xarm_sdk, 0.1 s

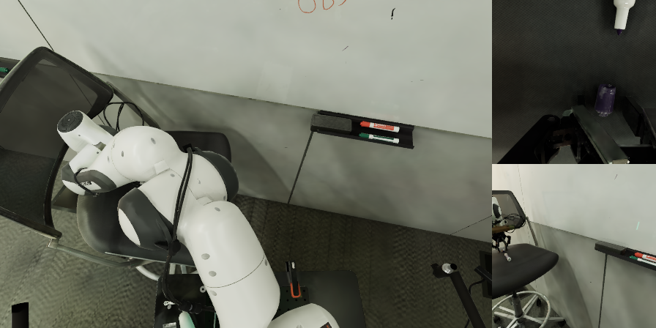R 511 493 -15, 1 -3 -100, -98 18 -2, 40. Camera 45 55 1009, 45 0 -89, 1 -100 0
arm.set_servo_cartesian([510.8, 493.0, -15.3, -179.1, -1.5, -100.2])
arm.set_gripper_position(398)

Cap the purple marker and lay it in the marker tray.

arm.set_servo_cartesian([513.7, 492.4, -17.5, -178.4, -1.3, -99.3])
arm.set_gripper_position(396)
